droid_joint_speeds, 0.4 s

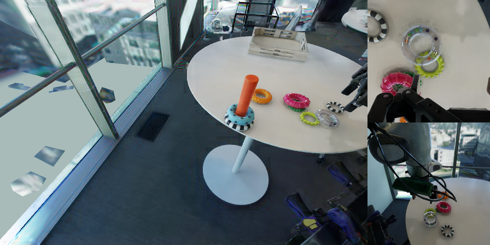R joints 1 -10 -23 -154 11 148 -61, 407 -126 126, 12 13 -98, -54 84 4, 87. Camera 282 515 499, 59 -32 -74, -48 -88 -1

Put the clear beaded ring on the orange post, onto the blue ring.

[-0.08, 0.49, 0.05, 0.15, 0.63, 0.17, -0.77, 0.00]
